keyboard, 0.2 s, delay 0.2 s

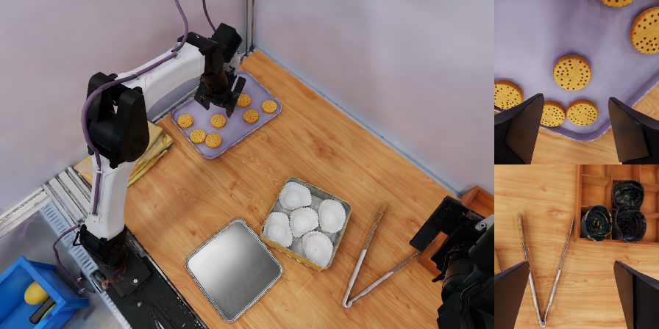R 361 490 82, 63 57 53, 73 -19 -66, 86. L -80 691 510, 10 96 27, 93 1 -36, 67. Camera 764, 0 90 43, 100 0 0

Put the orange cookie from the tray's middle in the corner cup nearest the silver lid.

L> f15 w6 i1 l1 x1
